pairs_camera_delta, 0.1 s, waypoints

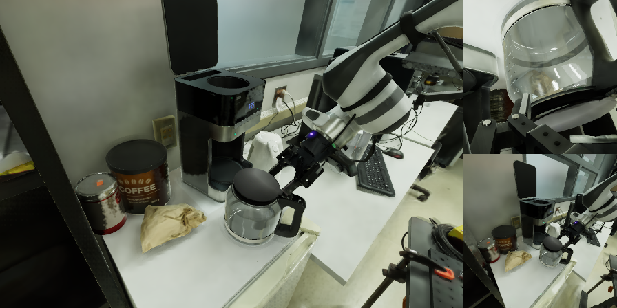R 116 76 575, -71 70 13, 20 38 -90, 88. Camera 658, 7 -83 -55

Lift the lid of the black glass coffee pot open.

position x=+0 y=+4 z=+4 rotation rx=+1.0 ry=+0.1 rz=+0.0
